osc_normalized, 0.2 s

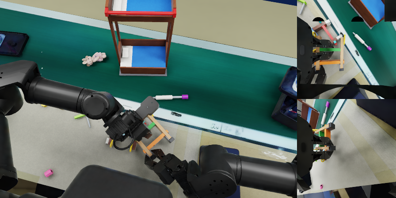R 229 -29 67, 29 45 -85, -83 56 2, 22. L 322 19 71, 21 -15 -97, -56 -83 0, 14. Camera 126 -43 881, 38 10 -92, 25 -97 0

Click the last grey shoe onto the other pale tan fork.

[0.016, 0.009, 0.015, 0.000, 0.000, 0.000, 1.00, -0.021, -0.018, 0.005, 0.000, 0.000, 0.000, 1.00]
